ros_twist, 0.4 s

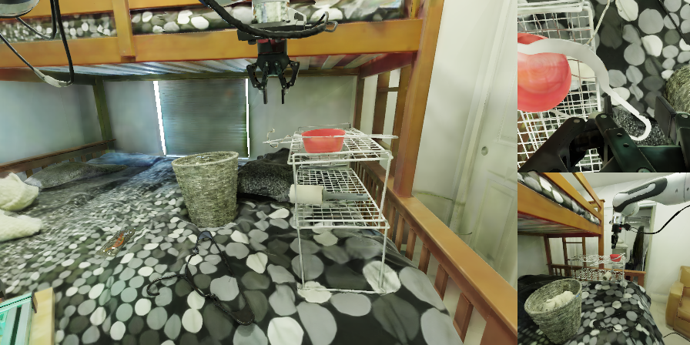R 687 62 494, 13 8 -99, -64 77 -2, 45. Camera 226 -487 511, 57 77 -30, 80 -60 -1

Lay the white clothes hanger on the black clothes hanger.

twist: {linear: {x: -0.001, y: -0.001, z: 0.001}, angular: {x: 0.00, y: 0.00, z: 0.02}}
gripper: {position: 0.045}
